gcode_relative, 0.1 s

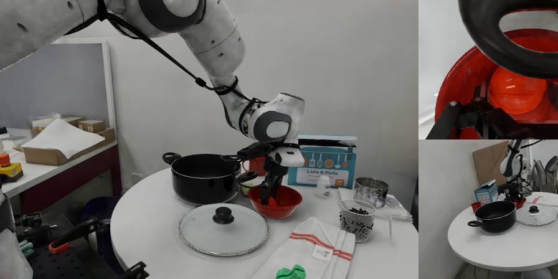R 686 -62 24, -3 15 -99, 98 22 0, 71. Camera 13 -484 440, 68 69 -26, 71 -70 0

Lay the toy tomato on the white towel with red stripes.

G91 G1 X-0.4 Y0.1 Z0.3 A0.0 B0.0 C0.0 S66.6
